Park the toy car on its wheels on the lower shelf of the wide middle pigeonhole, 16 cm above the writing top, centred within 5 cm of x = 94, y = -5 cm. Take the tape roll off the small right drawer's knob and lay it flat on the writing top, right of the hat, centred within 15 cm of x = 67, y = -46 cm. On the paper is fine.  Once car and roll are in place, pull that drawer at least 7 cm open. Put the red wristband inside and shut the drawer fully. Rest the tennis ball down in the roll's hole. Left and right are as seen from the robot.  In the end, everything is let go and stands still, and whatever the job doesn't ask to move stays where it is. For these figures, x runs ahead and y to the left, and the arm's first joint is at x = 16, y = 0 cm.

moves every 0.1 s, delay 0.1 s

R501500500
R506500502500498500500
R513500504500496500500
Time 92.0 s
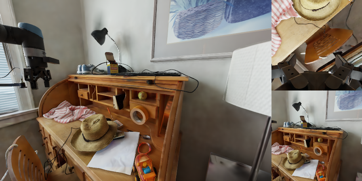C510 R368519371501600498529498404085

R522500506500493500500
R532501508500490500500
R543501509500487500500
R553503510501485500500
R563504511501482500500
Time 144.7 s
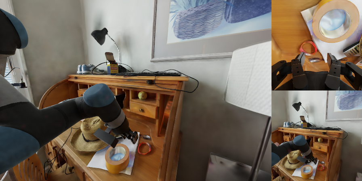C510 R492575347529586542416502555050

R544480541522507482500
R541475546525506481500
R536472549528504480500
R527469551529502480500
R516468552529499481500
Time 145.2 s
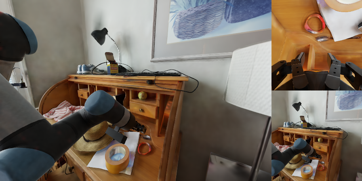C510 R505568359548567557422504562050

R505469551529496482500
R494472549527493483500
R485477546525491485500
R479482541522490487500
R476487535518490489500
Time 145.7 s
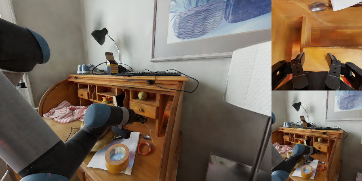C510 R507558373556538574420501560050

R477492529514491492500
R481496521510493494500
R486499515506495496500
R491501510504497498500
R495503506502498499500
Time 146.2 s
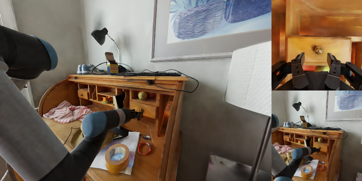C510 R501555380553522582416500554050

R497503504
R498504503
R499504503
R499504503
R499503502
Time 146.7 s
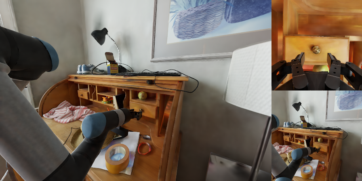C510 R500555381552521583415500553050

R500502501
hold
hold
hold
hold
R503501505500500500488
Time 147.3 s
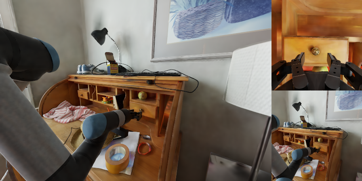C510 R500556381551521583415500553050

R506502510500500500488
R509504514500500500488
R511505517
R512506519
R513506520
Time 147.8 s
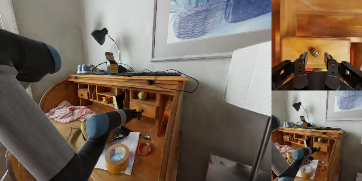C510 R502556384551521583415500552038

R512506518
R511505516
R509505514
R507504510500500500490
R505503507500500500490
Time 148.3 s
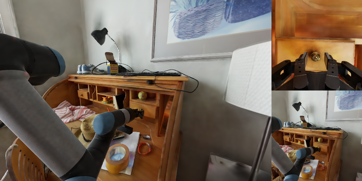C510 R505558390551521583415500552038

R503502504500500501490
R502501502
R501501501500500501489
R500501500500500500490
R499501499500501500490
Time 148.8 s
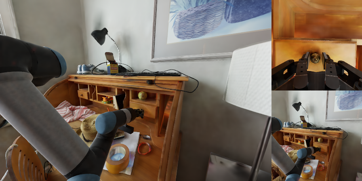C510 R506558391551521584415500552028

R499500498500501500490
R497500497
R496500495
R495500494500500500479
R495500492500500500479
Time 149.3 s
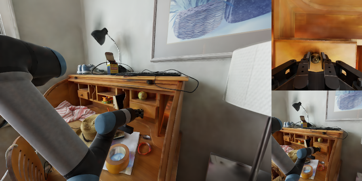C510 R506558391551521583415500553021

R492500488500500500479
R490500485
R488500481
R486500479
R485500478
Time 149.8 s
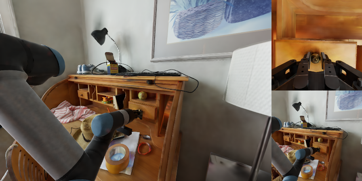C510 R504558387551521583415500553021

R485500478
R485500477
R488500482
R488500482
R488500482
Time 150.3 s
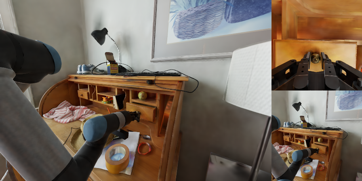C510 R500558382551521583415500553021

R487500480
R486500479
R485500478
R485500478
R485500477
